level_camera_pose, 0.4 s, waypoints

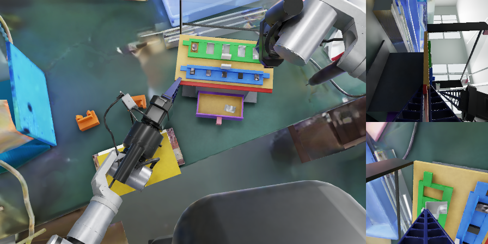R 202 760 393, -1 93 36, 1 36 -93, 1. L -12 813 318, 44 0 90, 0 -100 0, 8. Camera 919, 0 97 24, 100 0 0
R551690348499593536501536407001 L497703330544500590500400500008

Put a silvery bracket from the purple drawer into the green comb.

R553690351499592538492538408000 L497703330544500590500400500000
